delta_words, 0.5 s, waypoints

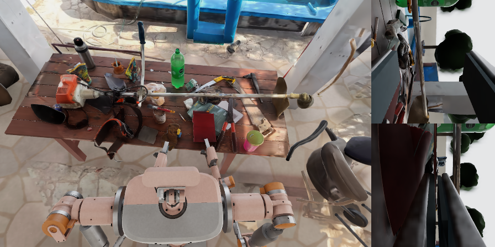R 164 1268 618, -21 2 98, 0 -100 2, 1. L -83 1159 533, 23 -3 97, 1 -100 -4, 42. Camera 1316, 2 86 51, 100 -2 0

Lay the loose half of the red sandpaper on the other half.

R right 2 down 5 away 3 tipaway 0 open 11 L right 0 open 1
